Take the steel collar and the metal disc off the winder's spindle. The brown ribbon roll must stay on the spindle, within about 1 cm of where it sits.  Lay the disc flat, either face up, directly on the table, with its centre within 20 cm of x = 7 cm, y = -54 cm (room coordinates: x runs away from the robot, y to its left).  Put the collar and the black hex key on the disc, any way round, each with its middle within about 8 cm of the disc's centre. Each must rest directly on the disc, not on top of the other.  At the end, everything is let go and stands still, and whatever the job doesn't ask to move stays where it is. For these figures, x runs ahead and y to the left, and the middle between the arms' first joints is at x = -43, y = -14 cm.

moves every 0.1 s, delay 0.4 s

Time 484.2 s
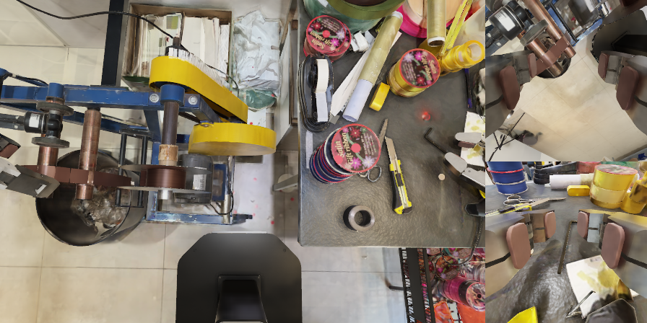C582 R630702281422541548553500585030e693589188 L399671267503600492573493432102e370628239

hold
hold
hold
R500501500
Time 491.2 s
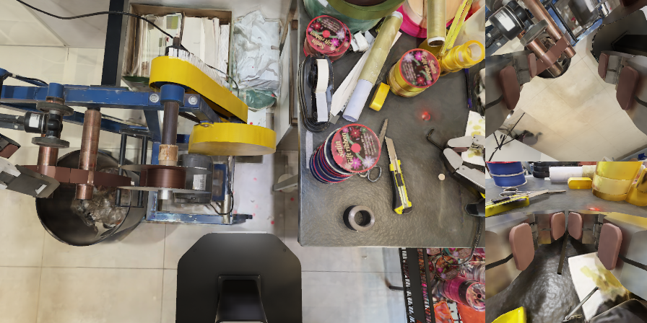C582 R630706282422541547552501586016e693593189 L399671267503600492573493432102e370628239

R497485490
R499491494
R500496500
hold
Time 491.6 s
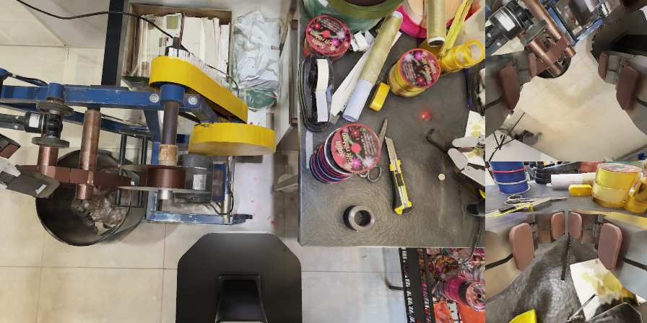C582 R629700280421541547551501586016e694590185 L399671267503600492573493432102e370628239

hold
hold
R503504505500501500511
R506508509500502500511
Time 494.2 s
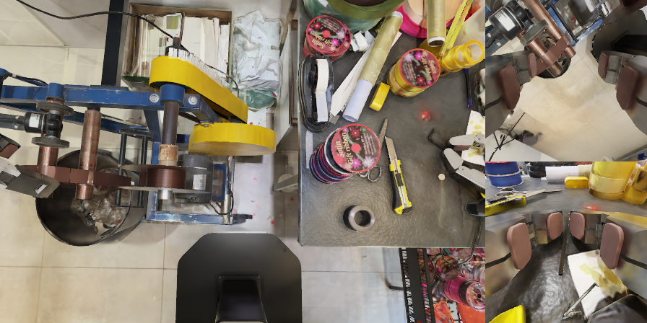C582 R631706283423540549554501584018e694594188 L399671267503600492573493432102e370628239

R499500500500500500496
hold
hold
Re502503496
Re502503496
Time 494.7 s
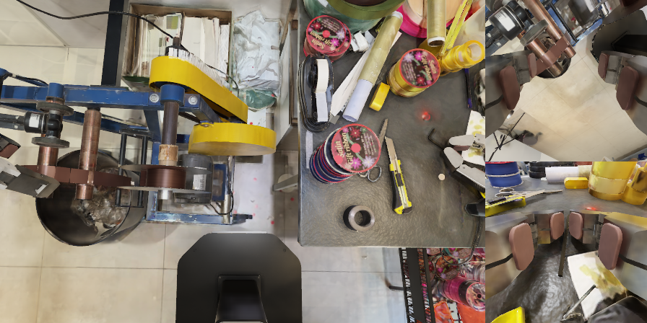C582 R630706283423540549554501584014e694594187 L399671267503600492573493432102e370628239

hold
hold
hold
hold
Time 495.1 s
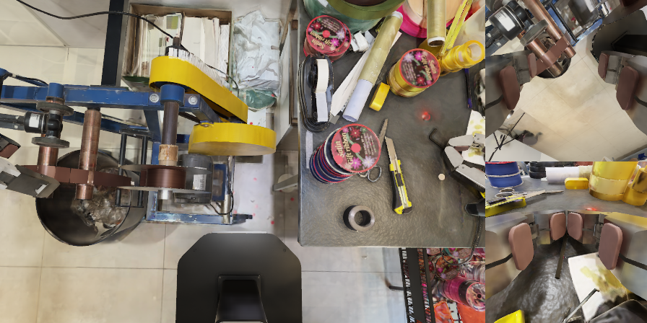C582 R630706283423540549554501584013e694594187 L399671267503600492573493432102e370628239

R500499500
R500498501
R500496501
R500495500
R500491500
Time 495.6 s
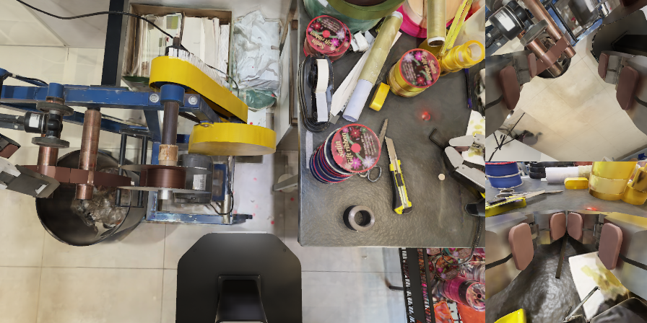C582 R630706283423540549554500584013e694594186 L399671267503600492573493432102e370628239

R500488500
R501492501
R501497501
hold
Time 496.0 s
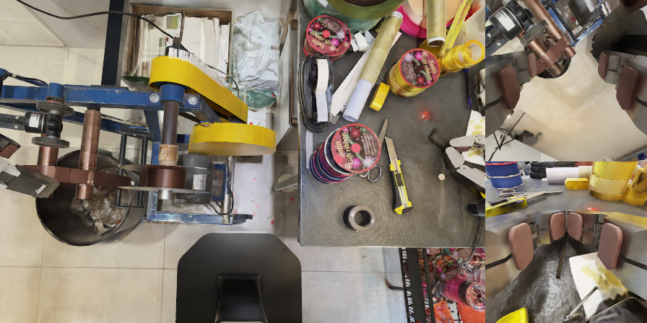C582 R630705282423541549554501584013e695593185 L399671267503600492573493432102e370628239

hold
R498499502501497502510
R495498504502494504510
R494502505502492504510
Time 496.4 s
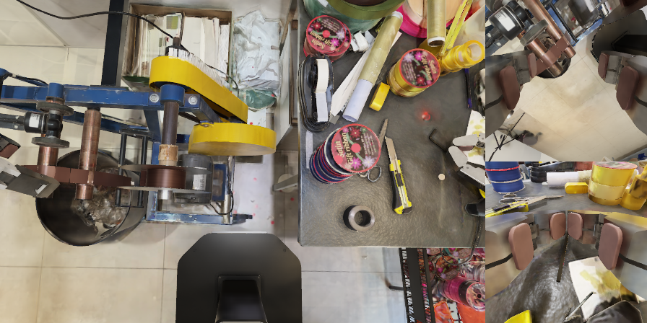C582 R630703282423541549554501584013e694594186 L399671267503600492573493432102e370628239

R495504505503490504509
R496507504503491503500
R495509502502492503500
R497509501501495502500
R499511500500497501500
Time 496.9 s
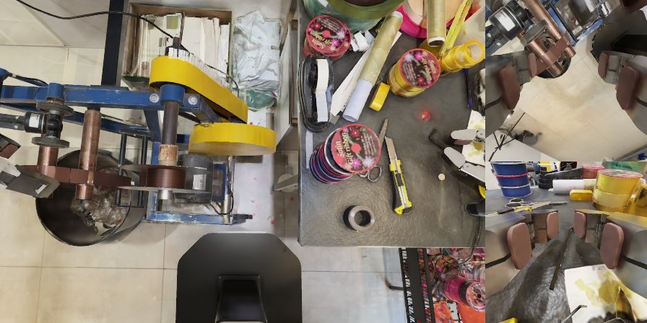C582 R629701284416535542545501589030e692600193 L399671267503600492573493432102e370628239

R500506499
R500504499
hold
hold
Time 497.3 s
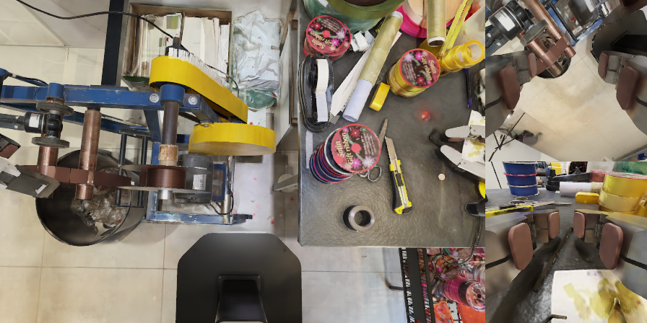C582 R628704285411530534536499593030e686613203 L399671267503600492573493432102e370628239

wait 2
R500501500
R500502500
R500502499499500500500
R500503499
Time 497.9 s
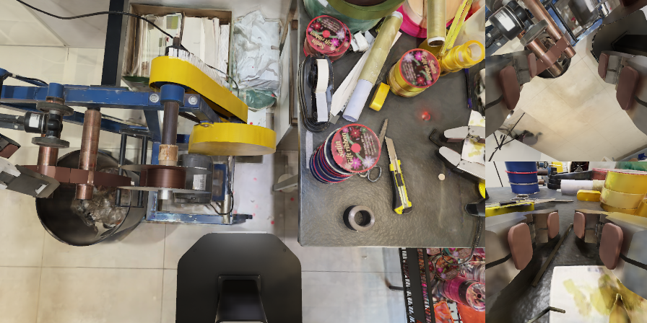C582 R628705285411530534535499594032e685617205 L399671267503600492573493432102e370628239

R500503500
hold
R500502500
R500502500
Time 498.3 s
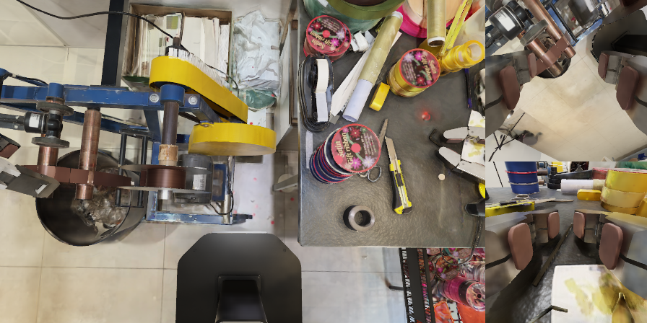C582 R628706285411530533535500594031e685617205 L399671267503600492573493432102e370628239

R500500500
R500500500
hold
hold
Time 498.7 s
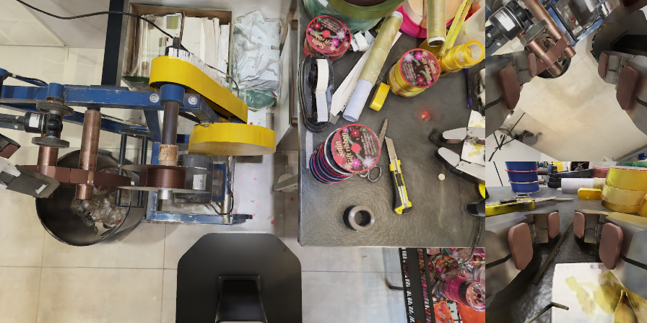C582 R627707284411530533535501594031e684618205 L399671267503600492573493432102e370628239

hold
hold
R499500500500500500496
R499501500
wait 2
R499500501500500500495
R499500501500500500495
hold
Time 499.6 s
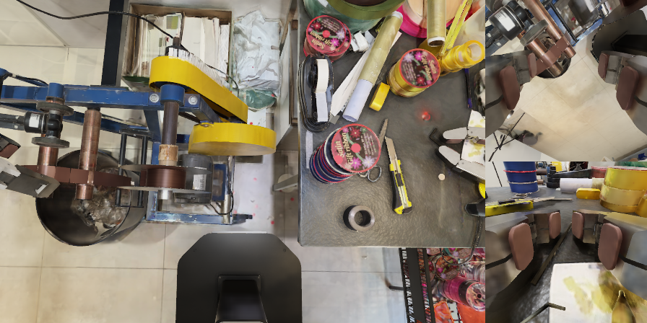C582 R628707285411530534536501593027e684618205 L399671267503600492573493432102e370628239

hold
hold
R499500500
R499500500500500500496
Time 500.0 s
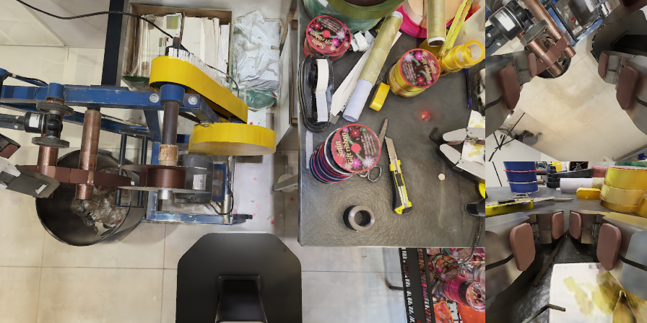C582 R628707285411530534536501593020e684618205 L399671267503600492573493432102e370628239

hold
R499500501
hold
hold
hold
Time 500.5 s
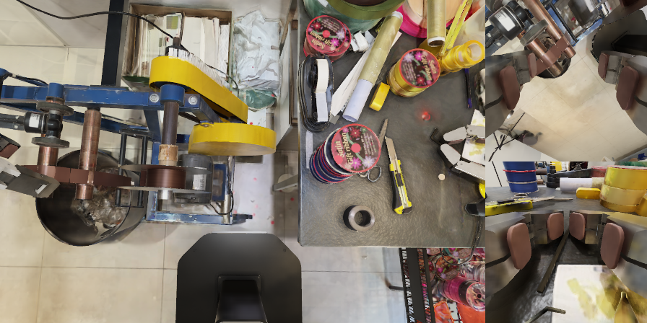C582 R627707285411530534536501593017e684618205 L399671267503600492573493432102e370628239

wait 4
R499499500
R499497500
R500494500
R500491500
R498487498
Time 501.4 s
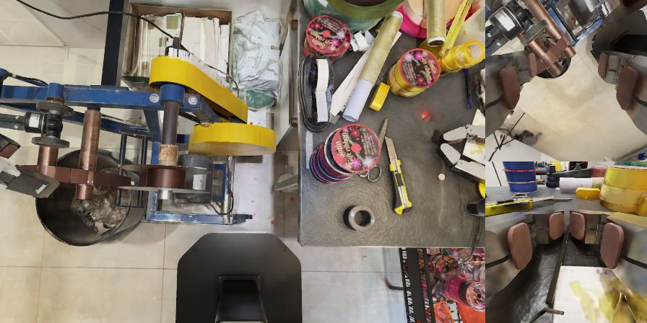C582 R627707286411530534536501593016e685617205 L399671267503600492573493432102e370628239

R496484497
R498489499
R500496500
hold
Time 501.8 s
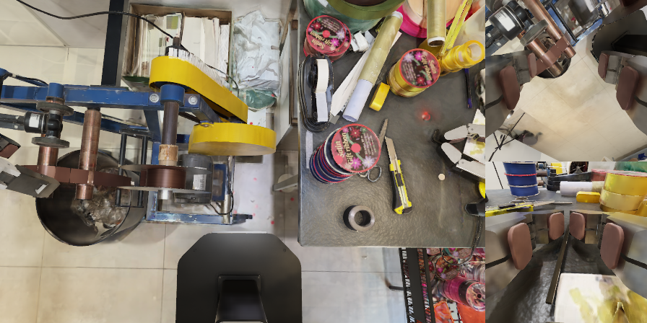C582 R626703285411530534535501594016e686614204 L399671267503600492573493432102e370628239

hold
hold
R492496484498502494500
R484492469496505488500
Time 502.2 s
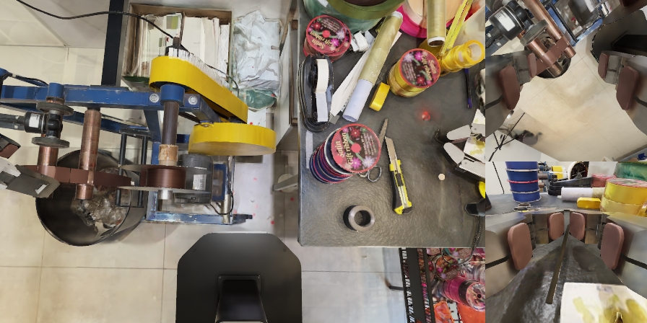C582 R626701285411530534536500593016e689605198 L399671267503600492573493432102e370628239

R486481465497505491500
R487483464498505493500
R489492462499504496500
R490493460501503501500
R492500456
R493502456500503502500
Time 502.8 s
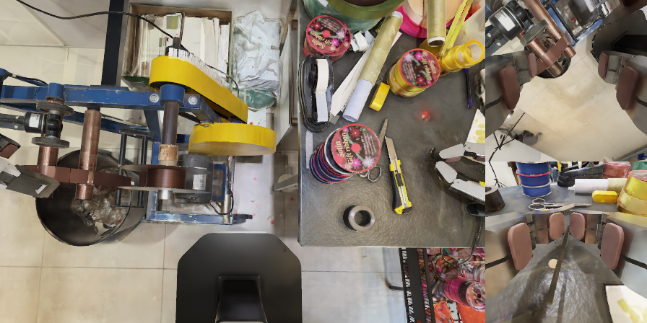C582 R620699271418544536541501591016e695589181 L399671267503600492573493432102e370628239

R492501458501503502500
R493503458500502501500
R495508472
R497513483499502501500e501510488
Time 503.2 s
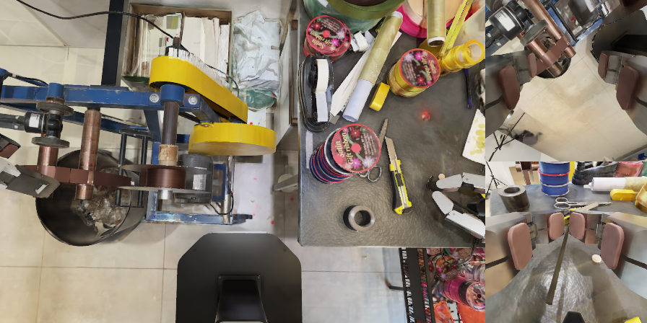C582 R614698251420544540544500590016e697581161 L399671267503600492573493432102e370628239

R497517491e502519488
R497516500
R498507503
R499500502e500509490
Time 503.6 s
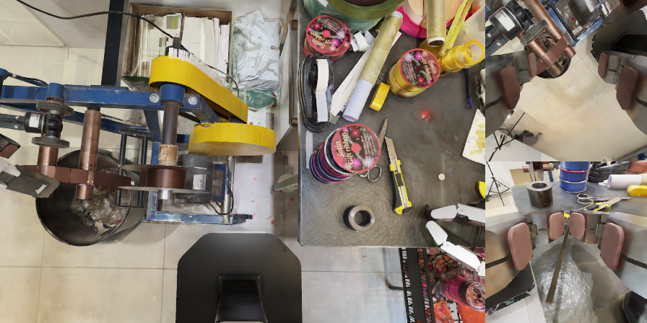C582 R612701237420543542547501588016e697581153 L399671267503600492573493432102e370628239

R500499501501500500511e500509486
R500497503502500500511
R500496502500500500509
R500496500500500500509e499510480
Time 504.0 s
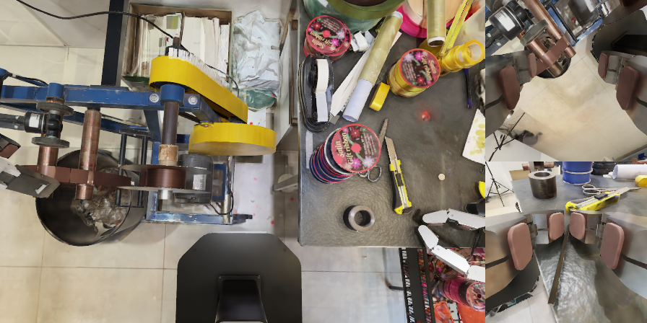C582 R611706237420543542547502588016e698586150 L399671267503600492573493432102e370628239

R500488500500500500510e498513466
R500479503501500500512
R502486504
R501497501
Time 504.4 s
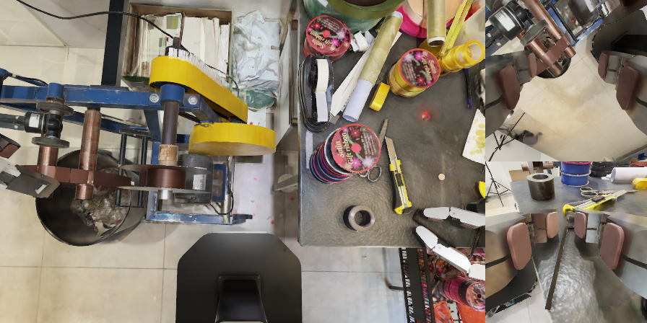C582 R611705237420543542547501588029e697588145 L399671267503600492573493432102e370628239

hold
hold
hold
hold
